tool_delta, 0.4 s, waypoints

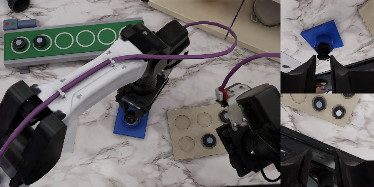R 219 736 143, -16 94 29, 87 0 49, 43. L -5 789 256, 0 100 -1, 84 -1 -55, 23. Camera 853, 1 94 35, 100 -1 0

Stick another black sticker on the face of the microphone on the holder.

R500500500500500500501 L500500512500500500490
